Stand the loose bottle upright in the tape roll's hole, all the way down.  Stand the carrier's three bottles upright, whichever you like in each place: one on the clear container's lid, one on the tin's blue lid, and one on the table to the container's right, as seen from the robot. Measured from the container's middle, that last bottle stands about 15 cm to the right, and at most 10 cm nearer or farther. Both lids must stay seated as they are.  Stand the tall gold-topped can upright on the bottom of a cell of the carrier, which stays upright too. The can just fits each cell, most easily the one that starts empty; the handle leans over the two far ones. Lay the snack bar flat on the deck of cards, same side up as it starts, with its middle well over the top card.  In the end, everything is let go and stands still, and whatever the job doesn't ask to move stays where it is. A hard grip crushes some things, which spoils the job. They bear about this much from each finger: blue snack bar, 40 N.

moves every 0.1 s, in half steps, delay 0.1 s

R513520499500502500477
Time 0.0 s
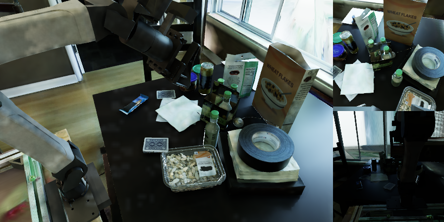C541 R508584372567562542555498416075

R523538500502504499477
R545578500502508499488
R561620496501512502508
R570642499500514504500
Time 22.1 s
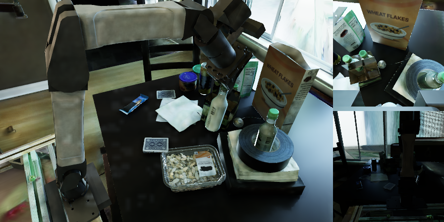C541 R542594375562571535549501413023

R493450336508548476490
R497464332507550478490
R508468332504554477490
R512470335503554475490
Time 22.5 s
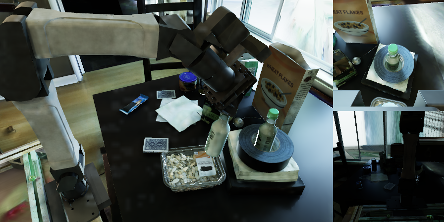C541 R538595347570569518525500403023

R517470354501550476490
R518470373501546474490
R519480405501536474490
R519490426499528475490
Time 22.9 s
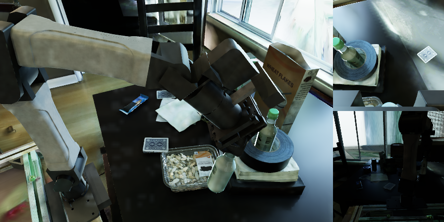C541 R537601323572569498499499400023

R517506450500516477490
R521518464499510475490
R523530476499506475490
R526536484499504475490
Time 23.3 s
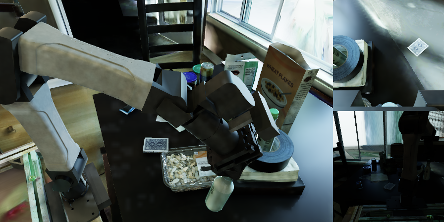C541 R536612317572569492491498400023

R532526488499502475490
R539518489499502475490
R541494489499502475490
R539474489500502477490
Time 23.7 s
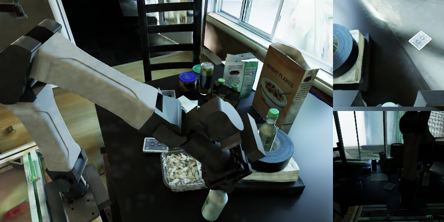C541 R534624316572569492491498400023

R536460488500502477490
R531462490500502478490
R524466491500502483490
R520468490501502485490
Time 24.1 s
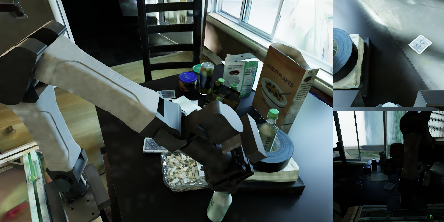C541 R537623316575565492490498400023

R518472491499502487490
R513476495500500489490
R510486498500500494490
R505496502
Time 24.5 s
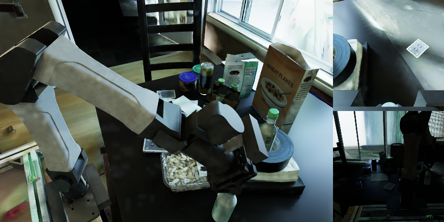C541 R539622315578562491489498401023

R503506501
R501514502
R499522503
R496530501
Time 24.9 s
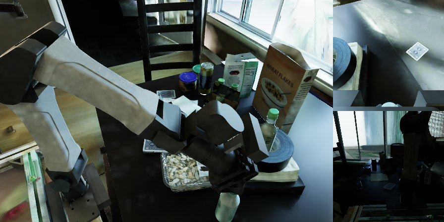C541 R540621314579560490489499401023

R496526501
R497522503
R497520503
R497518503
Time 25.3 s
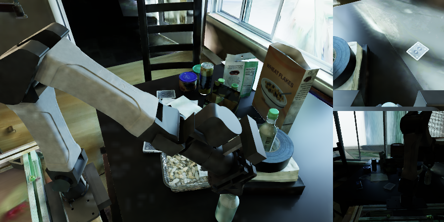C541 R540623314580559490489499401023

R496518501
R494520502
R494520502
R494514502
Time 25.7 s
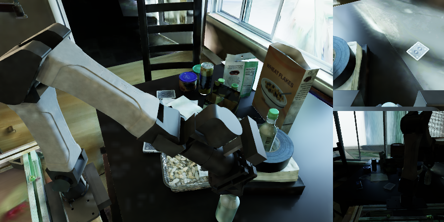C541 R540624314579560490489499401023

R497506503
R499502503
hold
R498502501500500500524
R498502501500500500524
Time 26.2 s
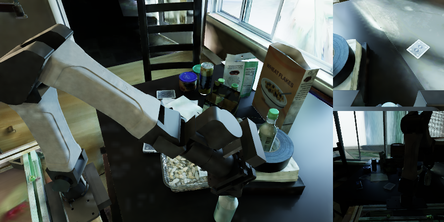C541 R540625314579561490489499401023

R498502501500500500524
R496504500501500502505
R491508499
R492508501
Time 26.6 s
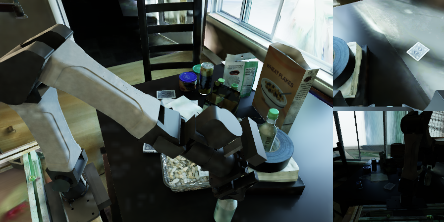C541 R541624314580559490489499401046

R493508503
R465482505
R440456506
R416436511
R410420515
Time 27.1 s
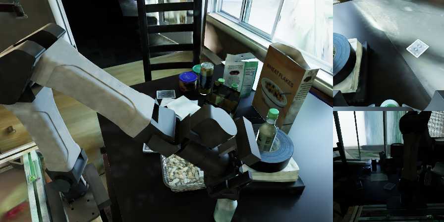C541 R536622315580560490489499401046

R413442531500496506523
R414474544499492515523
R415512573497484525515
R415530591494480528500
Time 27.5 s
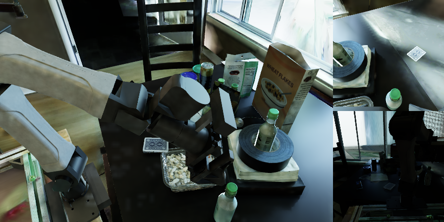C541 R527609320583555494493500400068

R408532612492476529500
R404526623489474528500
R397518627489474526500
R395514624488476524500
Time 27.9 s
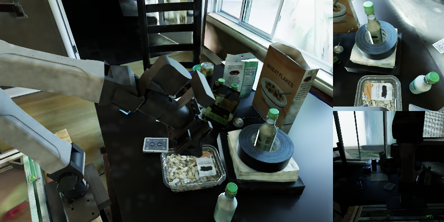C541 R516612343576564508513497401068

R395512617485480523500
R401504615486482518500
R410500616487482516500
R415500618487482516500
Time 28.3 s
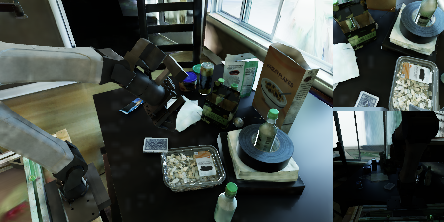C541 R498616367565573520534495406068

R415506618487480516500
R413508619487478516500
R411512620489476515500
R412514622489476515500
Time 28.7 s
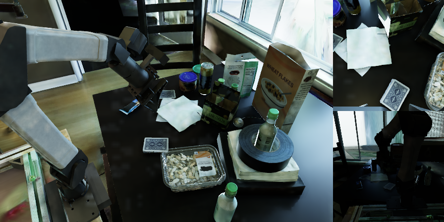C541 R483619389554580526551494414068

R410518622491474514500
R407520626491472514500
R405520622491470516500
R407518619492470518500
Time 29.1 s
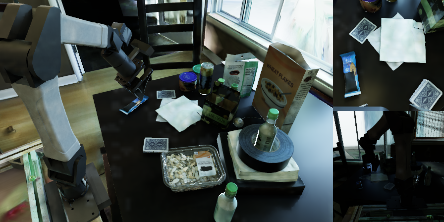C541 R468625411543585530565494425068

R425516595493474516500
R440518572493476516500
R463532549492484512500
R476544539492490507500
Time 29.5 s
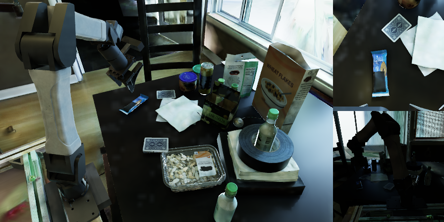C541 R457629427533588534575498434068

R490552530494494502500
R496554529498494501500
R500528532504494500500
R501510530506494500500
